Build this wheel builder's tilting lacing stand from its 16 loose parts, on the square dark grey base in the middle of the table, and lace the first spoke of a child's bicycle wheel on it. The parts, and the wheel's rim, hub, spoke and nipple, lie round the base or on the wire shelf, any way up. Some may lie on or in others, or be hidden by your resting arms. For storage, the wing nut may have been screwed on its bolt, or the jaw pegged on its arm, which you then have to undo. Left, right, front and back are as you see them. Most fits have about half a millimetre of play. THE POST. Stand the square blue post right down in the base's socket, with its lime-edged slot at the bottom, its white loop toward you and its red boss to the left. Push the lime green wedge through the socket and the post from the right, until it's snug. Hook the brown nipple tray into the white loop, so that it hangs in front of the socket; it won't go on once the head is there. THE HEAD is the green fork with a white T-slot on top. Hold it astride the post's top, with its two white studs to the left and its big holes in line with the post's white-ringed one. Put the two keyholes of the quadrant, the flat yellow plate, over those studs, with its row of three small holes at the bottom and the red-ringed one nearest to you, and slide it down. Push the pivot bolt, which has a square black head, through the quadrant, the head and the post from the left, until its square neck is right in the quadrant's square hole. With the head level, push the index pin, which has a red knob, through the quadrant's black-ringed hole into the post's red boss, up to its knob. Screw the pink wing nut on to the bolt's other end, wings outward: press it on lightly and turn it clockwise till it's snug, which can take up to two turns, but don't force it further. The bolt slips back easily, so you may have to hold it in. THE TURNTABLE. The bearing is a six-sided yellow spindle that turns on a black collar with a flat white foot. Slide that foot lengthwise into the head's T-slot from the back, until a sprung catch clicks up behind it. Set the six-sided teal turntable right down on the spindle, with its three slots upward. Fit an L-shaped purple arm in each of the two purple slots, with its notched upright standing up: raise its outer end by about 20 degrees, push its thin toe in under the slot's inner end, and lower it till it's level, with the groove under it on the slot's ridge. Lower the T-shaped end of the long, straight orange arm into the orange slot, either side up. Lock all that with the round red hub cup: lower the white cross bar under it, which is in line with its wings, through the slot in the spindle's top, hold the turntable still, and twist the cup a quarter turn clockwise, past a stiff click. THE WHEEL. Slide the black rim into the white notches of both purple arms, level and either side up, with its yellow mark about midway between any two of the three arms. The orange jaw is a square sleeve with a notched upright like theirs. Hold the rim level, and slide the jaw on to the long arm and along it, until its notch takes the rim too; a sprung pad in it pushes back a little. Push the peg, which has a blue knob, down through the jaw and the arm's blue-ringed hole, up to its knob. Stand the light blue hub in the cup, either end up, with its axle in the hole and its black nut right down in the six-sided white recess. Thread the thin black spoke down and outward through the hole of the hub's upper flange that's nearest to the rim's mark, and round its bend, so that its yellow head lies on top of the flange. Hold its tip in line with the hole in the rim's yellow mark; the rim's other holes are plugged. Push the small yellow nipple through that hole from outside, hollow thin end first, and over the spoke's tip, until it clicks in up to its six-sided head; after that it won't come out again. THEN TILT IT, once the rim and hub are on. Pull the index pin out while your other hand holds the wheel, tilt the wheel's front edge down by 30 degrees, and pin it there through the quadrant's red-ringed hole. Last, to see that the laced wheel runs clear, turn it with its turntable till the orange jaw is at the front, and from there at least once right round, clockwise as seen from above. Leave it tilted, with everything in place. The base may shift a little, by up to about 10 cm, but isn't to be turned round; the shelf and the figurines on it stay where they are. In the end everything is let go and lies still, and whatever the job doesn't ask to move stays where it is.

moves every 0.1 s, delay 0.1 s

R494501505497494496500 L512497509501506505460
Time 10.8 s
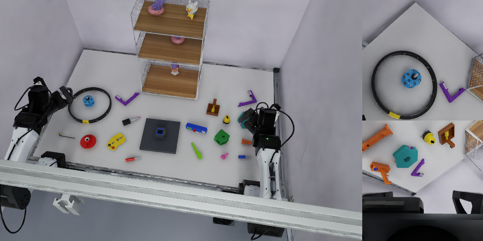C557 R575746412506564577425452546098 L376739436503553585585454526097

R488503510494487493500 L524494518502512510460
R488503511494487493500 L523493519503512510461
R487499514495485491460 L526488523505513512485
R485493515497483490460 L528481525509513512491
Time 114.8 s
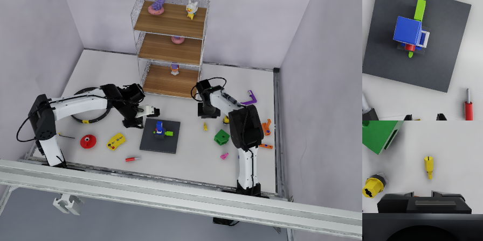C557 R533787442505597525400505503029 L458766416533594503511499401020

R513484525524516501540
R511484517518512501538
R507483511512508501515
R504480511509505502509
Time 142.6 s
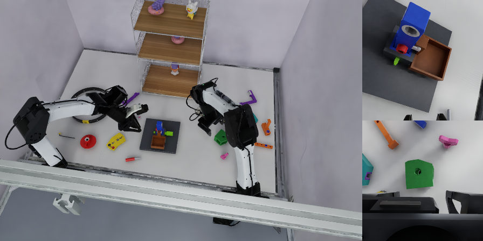C557 R540782421530595489429515431076 L456772415564575487520468407021

R499509497495492510500
R499510494495494508500
R499507495496496507500
R498505497497498507500
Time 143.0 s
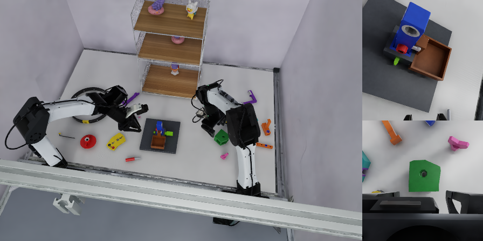C557 R543786421526596487434508425076 L456772415564575487520468407021

R498504496497499506500
R498504495496499506500
R498504495496499506500
R498504494496499505500
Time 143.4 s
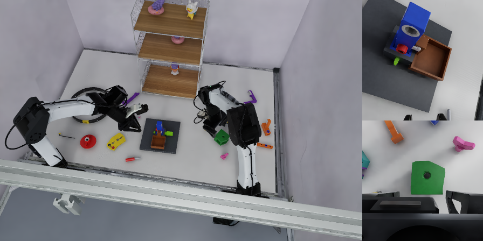C557 R544788421525596487435506424076 L456772415564575487520468407021

R496502494496500505500
R495500494497500504500
R494499494497500504500
R494499494497501504500
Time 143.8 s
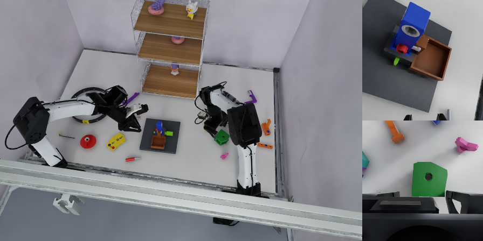C557 R545789422524596487436505423076 L456772415564575487520468407021

R494498494497501504500
R494498494497501504500
R495498494497501503500
R497498495497500502500
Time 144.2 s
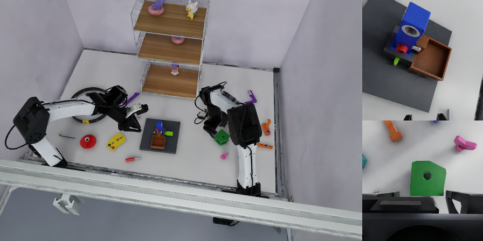C557 R544790421522597486436504423076 L456772415564575487520468407021

R499497496
R500497497
R500498498
R500498500
